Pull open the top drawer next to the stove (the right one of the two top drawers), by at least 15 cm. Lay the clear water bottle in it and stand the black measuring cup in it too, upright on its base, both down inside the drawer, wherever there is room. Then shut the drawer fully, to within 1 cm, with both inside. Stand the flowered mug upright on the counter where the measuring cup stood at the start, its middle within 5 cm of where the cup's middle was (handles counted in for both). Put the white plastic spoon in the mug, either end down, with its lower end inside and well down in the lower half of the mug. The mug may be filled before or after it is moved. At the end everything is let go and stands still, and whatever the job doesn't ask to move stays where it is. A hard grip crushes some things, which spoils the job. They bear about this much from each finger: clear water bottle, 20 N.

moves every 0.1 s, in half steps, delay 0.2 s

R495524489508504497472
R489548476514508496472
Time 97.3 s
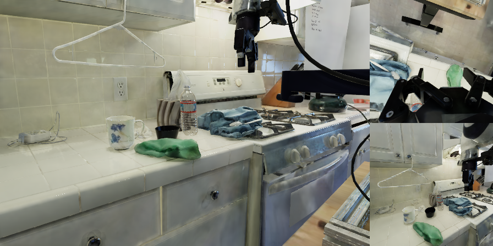C512 R547503445498598479447481417088e621395372

R482590454528514491474
R480618437537520487484
R479638425543522486493
R479644418546524486500
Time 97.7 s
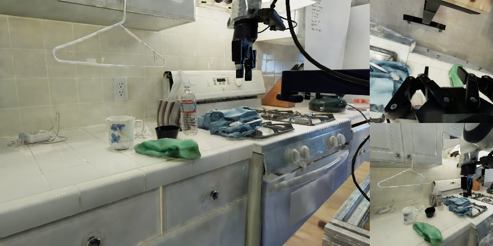C512 R544510442499599487443488419064e620395371

R479648421547526488500
R476650425547526488500
R474654436547526488500
R467660447546528489500
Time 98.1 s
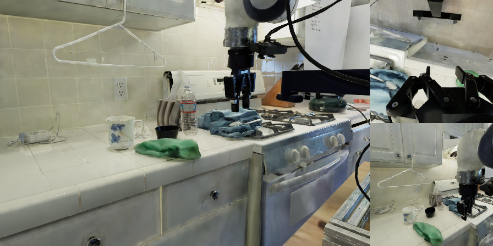C512 R540531430507599511434512426060e614395371

R455672465541522504500e341558658
R442680478535516517500e333578671
R441660487527512523500e352580653
R435666500521506532500e352596649
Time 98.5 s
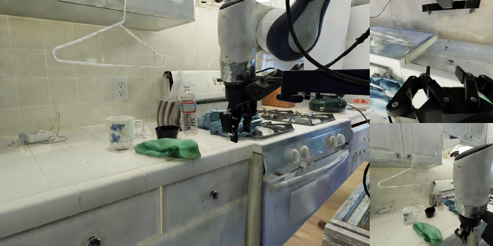C512 R539548422514594530430531436060e600398380

R443642502514504529500e376588621
R441648513512498533500e375602612
R454614514507498524500
R459598518506498523500
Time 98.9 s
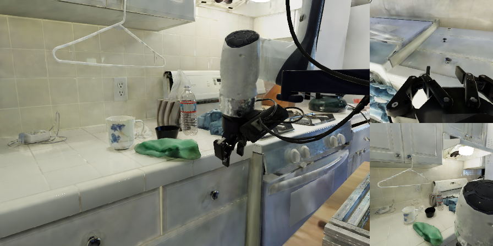C512 R534566422504591542425530441060e585406395

R461582524508498519500
R465560523509498518500
R472546519507500514500
R478530514506500508500
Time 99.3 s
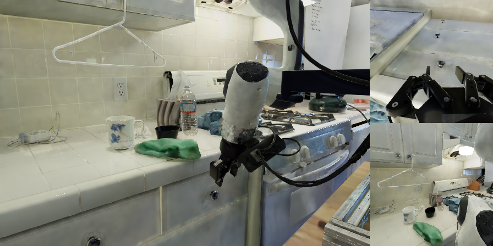C512 R529580423493590544424523440060e574416406

R484516513504500507500
R488506511
R491502511
R492500510
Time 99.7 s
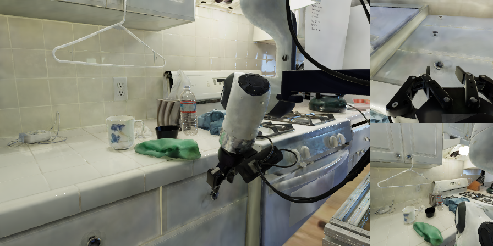C512 R527585424489589545423521440060e571421409

R494500509
R496500508
R498502504
hold
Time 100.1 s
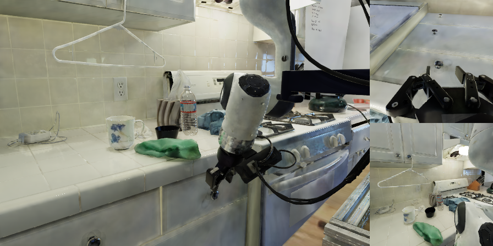C512 R527585425488588546423521440060e571421409

hold
hold
hold
hold
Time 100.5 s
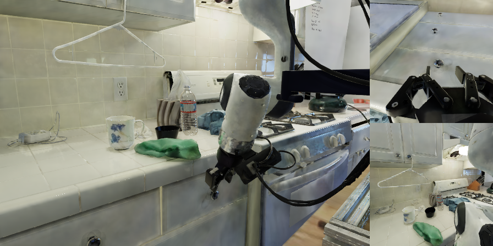C512 R526585425488588546423521440060e570421409

hold
R497522514
R494546528
R491568537
R492584542
R492576532
R493562522
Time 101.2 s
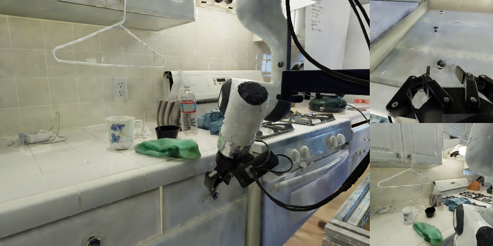C512 R526589429487587547423521440060e568425411

R495538511
R494518506
R497504502
hold
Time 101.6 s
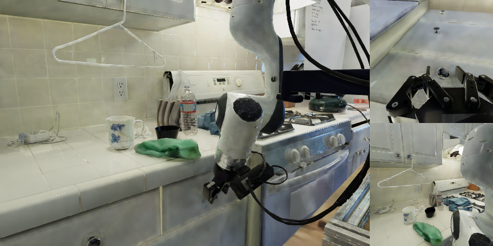C512 R525598432488588547423522440060e564433416

hold
hold
R501498502497500499460
R500498500497500499460
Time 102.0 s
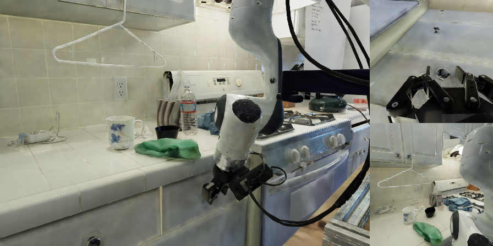C512 R525599432488588547423522440060e564434416

R499498498497500499460
R497498495497500499460
R497498495499498498461
R502498499499498498470
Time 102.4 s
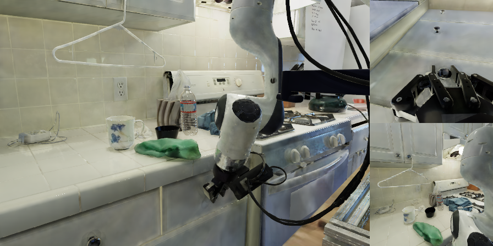C512 R525599433488588547422521441035e565434417

R516498480496500498469
R531498460492500496469
R558500428487500494490
R582500395480502492490
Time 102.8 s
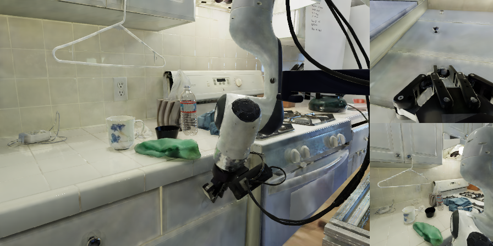C512 R524599433488588546422521441031e565434417

R602500368475502491490
R615500352472504490490
R619500347472504490490
R619500347472504490490
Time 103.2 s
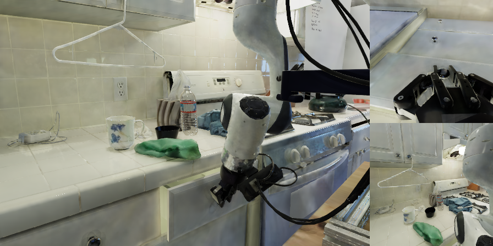C512 R531599424490591541423519440031e566432417

R617500350473506492490e518494512
R613500355473506492490e520502523
R597500375477506494490
R583500394479506494490
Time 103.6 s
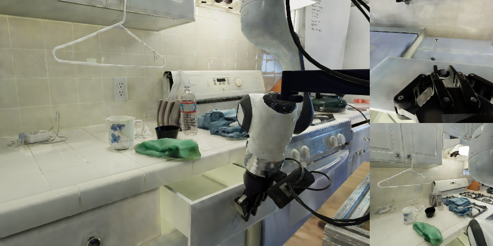C512 R546599405495595530423516438031e568430417

R560500424486506497490
R543500445490506499490e514512524
R518500476494506499490e519510526
R500500500496506501490
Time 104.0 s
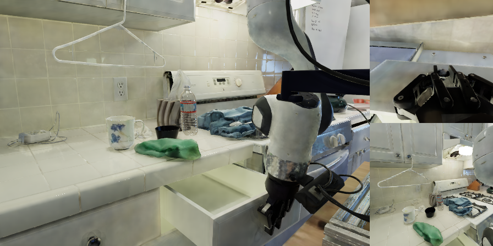C512 R556599392498598521423512437031e570431420

R496500505497506499525
R496500508498506501525
R495472503500504500525
R495444496500504500517
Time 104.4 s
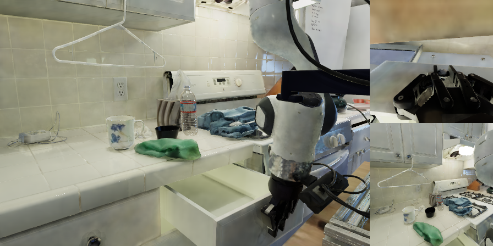C512 R557599390498598519423511438035e572431422

R498392489502502499508e553388421
R502348489e583340365
R493318519514506503533
R485304550525512505533
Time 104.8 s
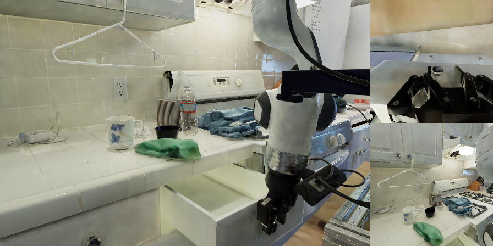C512 R554593388498599516421509439055e575426419

R468318596541520511531
R451334629552526516522
R441352647555528518513
R436366643555530518500
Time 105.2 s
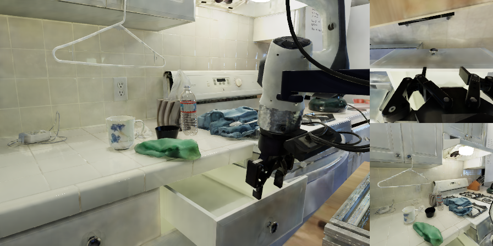C512 R548570392499597522417511445079e588406398

R434378642554532517500
R429386639553534515500
R417396639552534516500
R412406638548536518500
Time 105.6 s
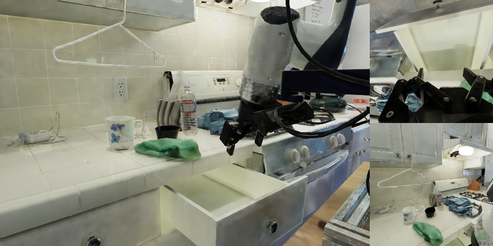C512 R538552414495588547409515461088e599397378

R404422638547538520500
R400436638545538518500
R392456641544538519500
R388472642542536520500
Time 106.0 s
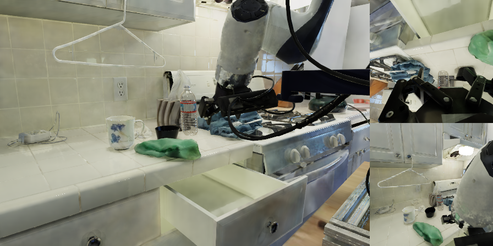C512 R526536436498573569403515481088e599398378

R385486638539536519500
R390494638538536518500
R404504616532530515500
R419508595526526514500e408574571
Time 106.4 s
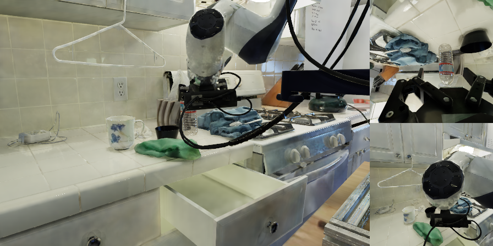C512 R512526458505555583400509500088e590403391

R441512563518518509500e429558542
R457506540516514506500
R471502517512508504500
R480498506509506503500
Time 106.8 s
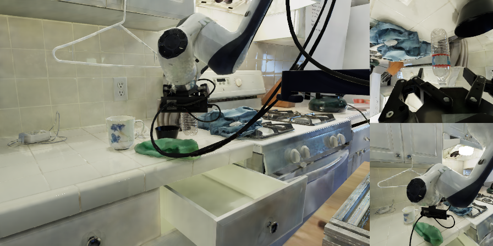C512 R503526472512546588401503512088e580411402

R488498501508504504500
R493498500507502503500
R494500499507502503500
R494500499507502503500
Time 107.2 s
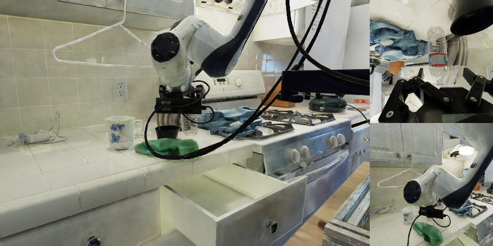C512 R501526474513545588401502514088e577413404

R493500497506502501500
R493502497
R496502501
hold
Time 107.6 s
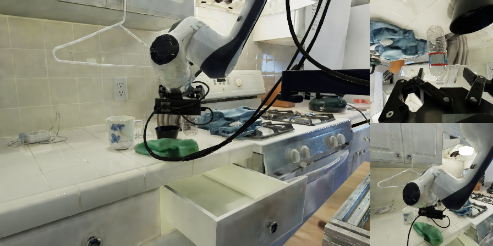C512 R500526474513543589401500514088e576414403

hold
hold
hold
hold
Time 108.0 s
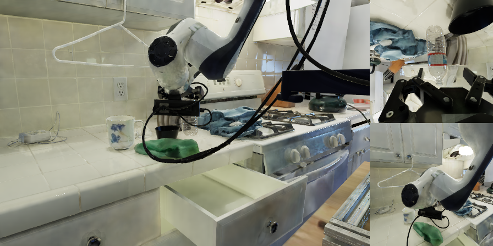C512 R500526474514542590401500515088e575414403

hold
R507506517
R512514536
R517526561
R519538579
R516548585
R511552586
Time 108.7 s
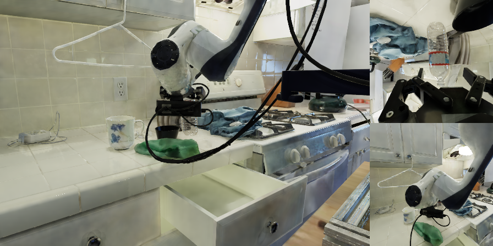C512 R501527479514541590401501515088e575415405

R507548575
R502542564
R495532544
R493524529
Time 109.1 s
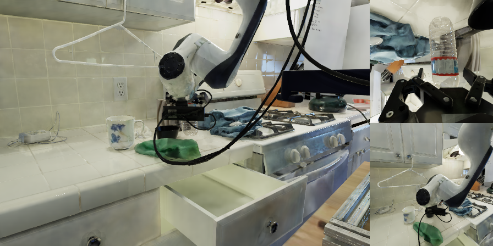C512 R505533492515541590401501516088e575419411

R493516514
R492512506
R494508502
R496506501
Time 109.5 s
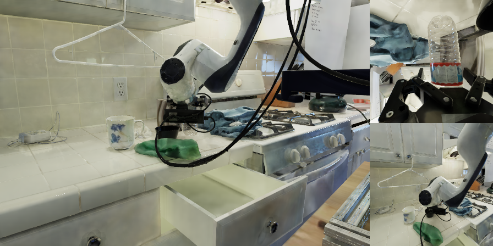C512 R505536496515541590401501516088e574422414

R496506501497498502475
R496506501497498502475
R497506502497498502477
R499504503497498502487
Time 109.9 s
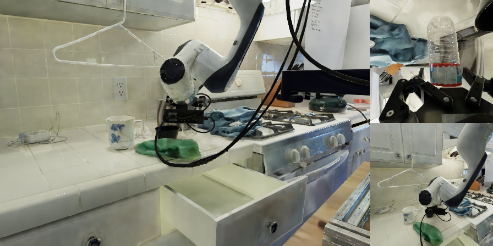C512 R505536496515541590401501516081e574422414

hold
hold
hold
R499502496
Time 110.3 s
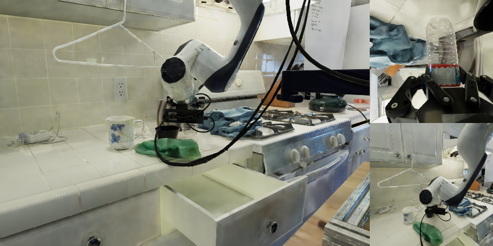C512 R504536497513542590401500515063e574422414

R501502494
R501502494
R502502496
R502502496
R502502496
R502502496
R502480496492502503500
R502460496483506507500
R508432487469510511500
R514402481458514513500
R527402458454514514500
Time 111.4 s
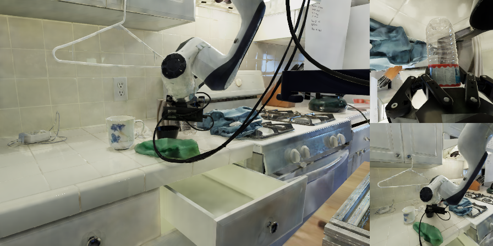C512 R504536497513547587401498516063e576420414

R541414435452514515500
R560452402449514514500
R576484380449514514500
R586502369448514513500
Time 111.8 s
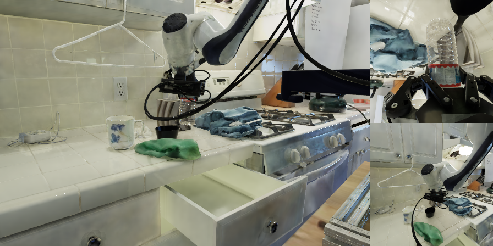C512 R505525491512569571403492524063e586412409

R591508365448514513500
R591506365448514513500
R592504367451514513500
R592502367451512513500
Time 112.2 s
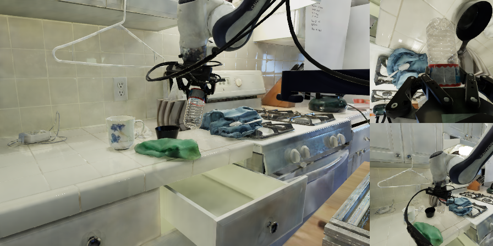C512 R513528473508588547407490534063e594404399

R592504367453512512500
R592504367454512514500
R591506365452512515500
R585512367452512515500
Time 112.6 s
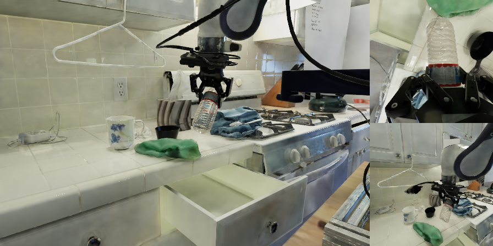C512 R523530454501598520411492545063e600399387

R580518370451510516500
R575532374449508517500
R567546376447506518500
R558570385450500519500
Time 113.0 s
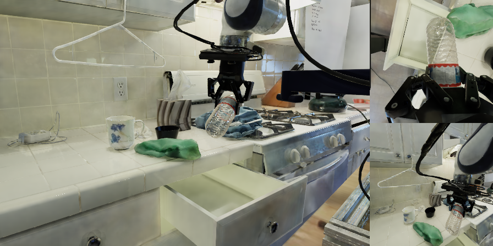C512 R533534437491600496416495554063e604396376

R550588390454492518500
R534588410462490515500
R518582430468490514500
R503562455477492513500
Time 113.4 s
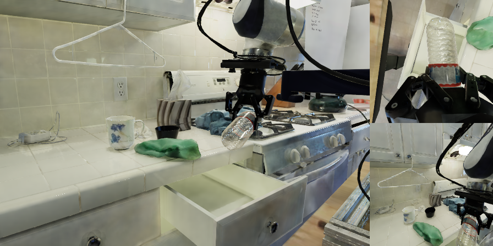C512 R544544424482596476418499557063e606396377

R493544468482494509500
R487524477488494508500
R481508482490496507500
R478500486492496506500
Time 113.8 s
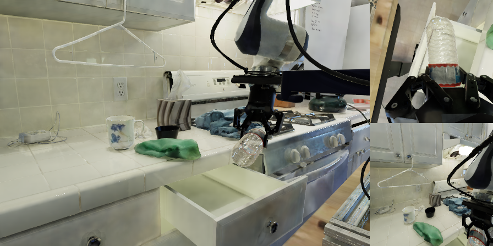C512 R548554418480592468416501555063e602398386

R478496486492496506500
R478496486492496506500
R480496484492496506500
R483496485493498504500
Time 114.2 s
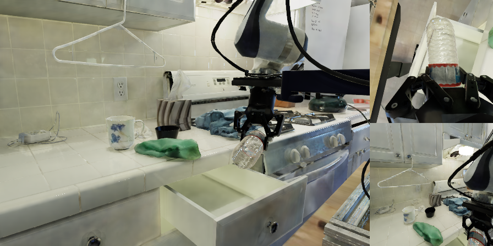C512 R548555418479592467416500554063e601398387

R487498487493498504500
R494498492
R498498497
hold
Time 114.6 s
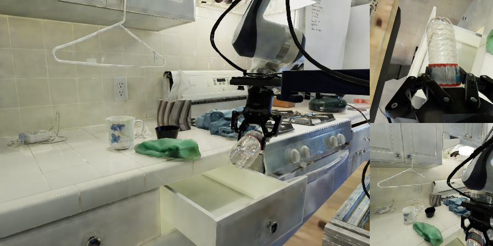C512 R545554416478591465415500553063e601399388

hold
hold
hold
R500528500
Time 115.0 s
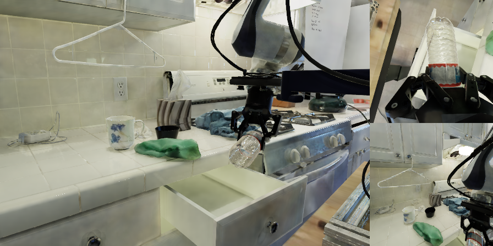C512 R545554416477590464415500553063e600399389

R500556500
R499606503
R497648507
R496668505
R493676504
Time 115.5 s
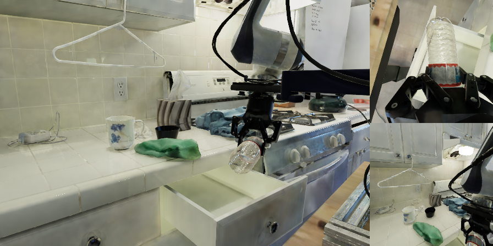C512 R545560416476590464415499553063e597402395

R491668504
R491656504e444642643
R490638507e461634619
R490624507
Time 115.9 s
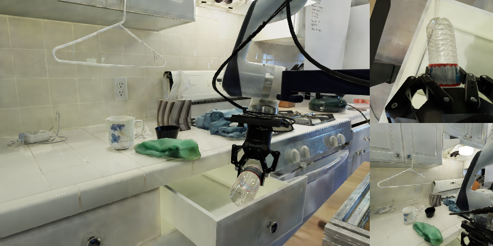C512 R546583415478590463415501553063e586416416

R490592507
R490566507
R490536507
R491516508
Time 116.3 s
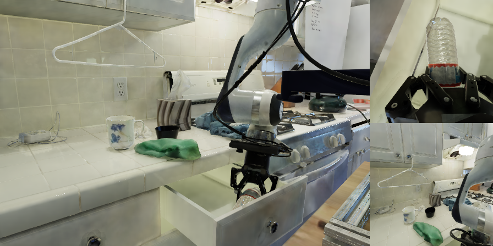C512 R546600415478590462415501553063e581432430

R491502508
R494500509
R494500506506500498510
R498502504505500497510
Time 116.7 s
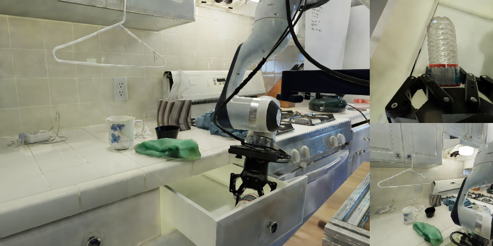C512 R546603415477590462415501553063e581437433

R498500501503500498509
hold
R503474498
R507446493
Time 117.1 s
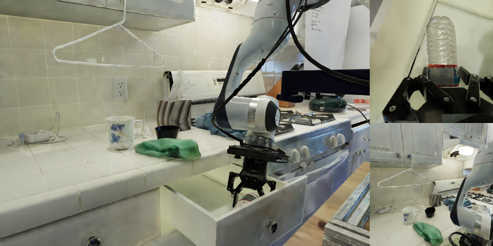C512 R545603416478591464415500553073e581437433

R511406488
R516370485
R513332484
R513306484
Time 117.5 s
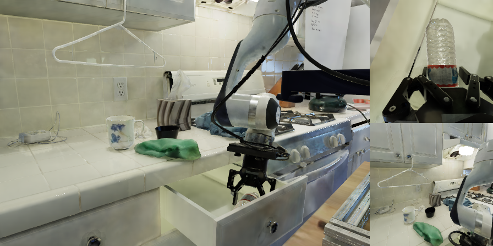C512 R545600416478591464415500553074e582433430

R513292487
R516286487
R507292503501498497483
R497302517503496498483
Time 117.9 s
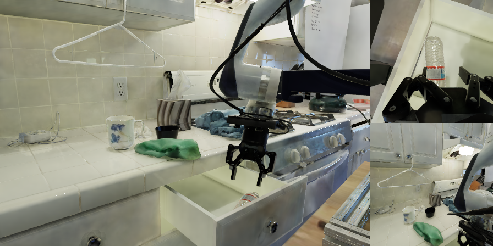C512 R543578417476590464415498553074e588414414

R478324539506494501485
R463342556507492503494
R443374574508492504500
R429398588507492503500
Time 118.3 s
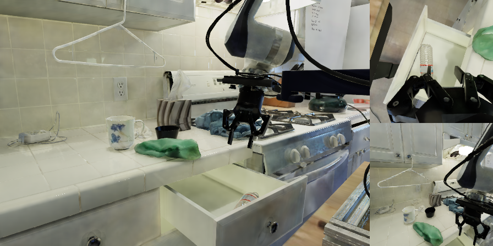C512 R538552424474591467414494551057e599400392

R416434601505490504500
R408464611504490502500
R401496619502490503500
R397520623501490502500
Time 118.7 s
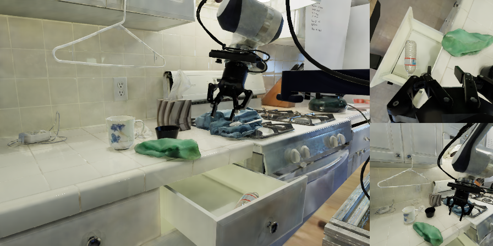C512 R526536438471592474412485546056e602398388

R397532623501490502500
R398536625501490502500
R412532606501490502500
R427526589502492499500
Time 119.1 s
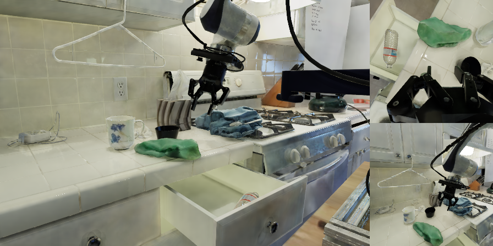C512 R511535455468592476411479540056e595404401

R451518559501494497500
R468510538499494496500
R485504517498494494500
R495500503497496492500
